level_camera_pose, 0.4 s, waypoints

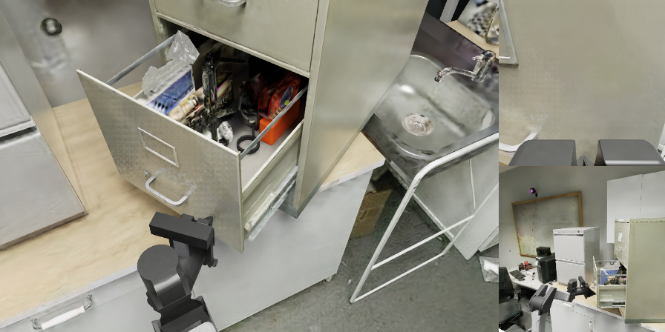R -81 662 404, 28 7 96, 96 3 -28, 0. Camera 868, -1 77 63, 100 1 0
R480665351528507596596503472000

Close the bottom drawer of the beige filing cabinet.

R491671365528511595596499472000
